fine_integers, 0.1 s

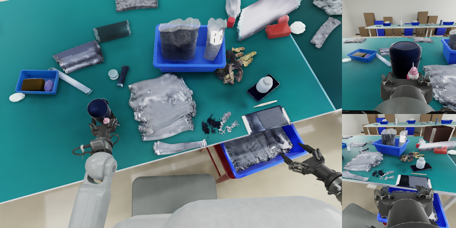R 286 -453 174, 74 32 -59, 39 -92 -1, 89. L 492 302 126, 89 18 -43, 20 -98 1, 70. Camera 116 24 1035, 37 -2 -93, -5 -100 0
28647,-45332,17438,-25969,-5202,-13071,8940,49201,30233,12632,-25575,-2590,-16221,6985

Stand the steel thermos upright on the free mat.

28647,-45332,17438,-25970,-5202,-13071,8940,49218,29901,12123,-25539,-2558,-16259,2909
